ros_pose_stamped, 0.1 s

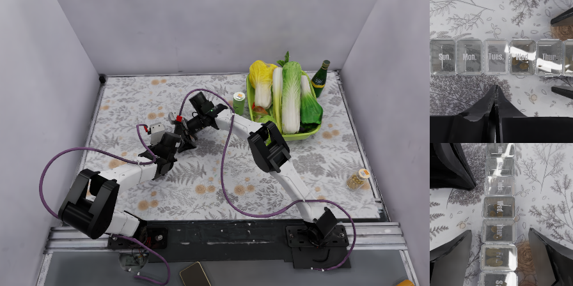R 357 190 38, -34 85 -39, 93 37 -1, 63. L 298 237 35, 68 27 -68, 36 -93 -1, 0. Camera -188 20 950, 51 2 -86, -1 -100 -2
right_pose: {position: {x: 0.3567, y: 0.1895, z: 0.0379}, orientation: {x: -0.471, y: -0.689, z: -0.306, w: 0.457}}
right_gripper: {position: 0.0626}
left_pose: {position: {x: 0.2984, y: 0.2372, z: 0.0354}, orientation: {x: -0.901, y: -0.165, z: -0.394, w: 0.078}}
left_gripper: {position: 0.0000}

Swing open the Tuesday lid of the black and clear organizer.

right_pose: {position: {x: 0.3549, y: 0.1901, z: 0.0231}, orientation: {x: -0.480, y: -0.692, z: -0.299, w: 0.449}}
right_gripper: {position: 0.0623}
left_pose: {position: {x: 0.2999, y: 0.2381, z: 0.0285}, orientation: {x: -0.903, y: -0.157, z: -0.393, w: 0.076}}
